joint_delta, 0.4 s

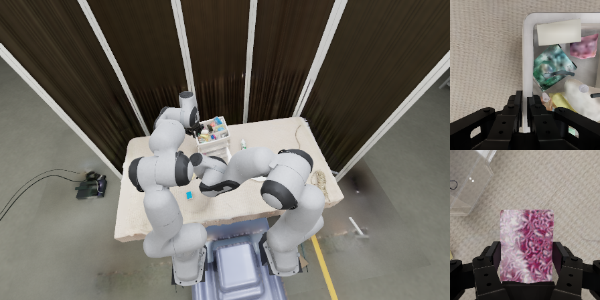R joints 23 7 26 -135 -23 140 68, 357 109 129, 15 -13 -98, -73 -69 -2, 52. L joints 6 17 -13 -105 4 121 -68, 624 182 227, 0 1 -100, 25 -97 -1, 5. Camera -195 40 1248, 56 -3 -83, -8 -100 -2

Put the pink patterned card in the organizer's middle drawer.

R442449489484540521177488 L500500500500500500500495
